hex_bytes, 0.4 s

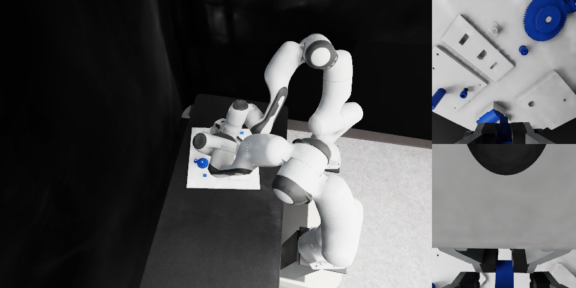R 41 1164 691, -24 94 -23, -71 -1 71, 40. L 25 1157 675, 33 88 35, -70 -3 72, 11. Camera 1298, 0 85 53, 100 0 0

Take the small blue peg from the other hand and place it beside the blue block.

7F68067A28008008007847FF7FA7F9800800800FFF
